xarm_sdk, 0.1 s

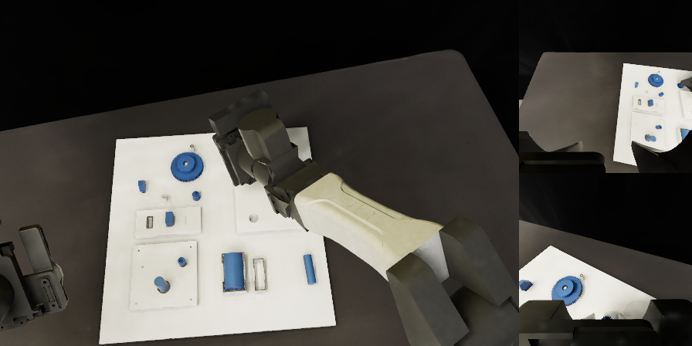R 528 -57 50, 78 28 -56, 33 -94 0, 36. L 336 252 210, 71 1 -70, -1 -100 -2, 74. Camera 146 -1 754, 44 -11 -89, -25 -97 -1
right.set_servo_cartesian([527.6, -56.8, 50.1, -179.7, -55.6, 19.3])
right.set_gripper_position(409)
left.set_servo_cartesian([336.2, 252.1, 210.0, -178.6, -45.4, -1.3])
left.set_gripper_position(850)

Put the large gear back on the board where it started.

right.set_servo_cartesian([533.6, -33.1, 85.4, -180.2, -56.1, 21.5])
left.set_servo_cartesian([336.1, 252.1, 210.0, -178.7, -45.4, -1.3])
